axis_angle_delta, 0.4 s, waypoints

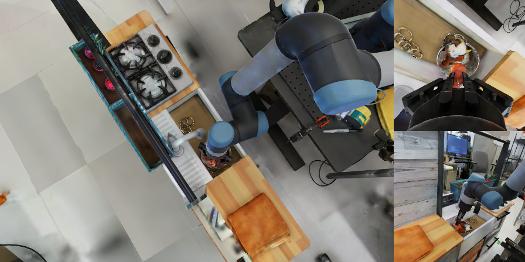R 644 51 104, 13 15 -98, -53 85 6, 19. Camera 750 94 1411, -8 -13 -99, -85 52 0

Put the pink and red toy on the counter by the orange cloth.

position: 0.4 2.9 6.6; rotation: 0.01 -0.18 -0.98 1.0; gripper: 0.0
